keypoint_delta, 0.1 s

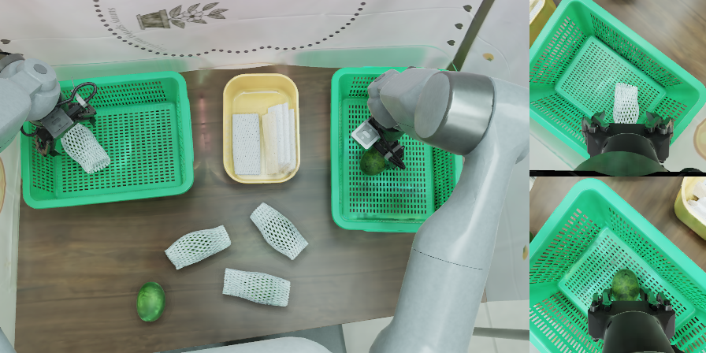R 247 1286 335, 8 99 -9, -68 12 73, 57. L -389 1227 359, 1 100 -1, -73 0 -69, 89. Camera 1325, 0 98 22, 100 0 0

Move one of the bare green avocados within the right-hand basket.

R500498500492501508508499493 L500500500
